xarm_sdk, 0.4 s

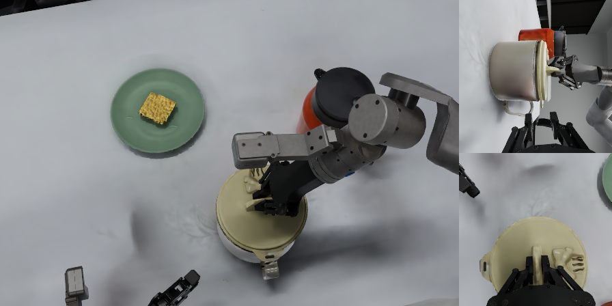R 324 -34 135, -1 58 -82, 99 -10 -9, 12. L 233 98 118, 51 -84 -17, 10 -15 98, 25. Camera 133 61 870, 36 -8 -93, -23 -97 0
right.set_servo_cartesian([324.5, -33.8, 135.4, -174.1, -34.7, 80.8])
right.set_gripper_position(138)
left.set_servo_cartesian([232.5, 97.6, 118.5, 100.1, 0.4, 31.6])
left.set_gripper_position(297)

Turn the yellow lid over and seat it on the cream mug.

right.set_servo_cartesian([323.5, -32.8, 128.5, -173.9, -34.6, 80.8])
right.set_gripper_position(0)
left.set_servo_cartesian([232.6, 97.4, 118.7, 100.1, 0.5, 31.6])
left.set_gripper_position(306)
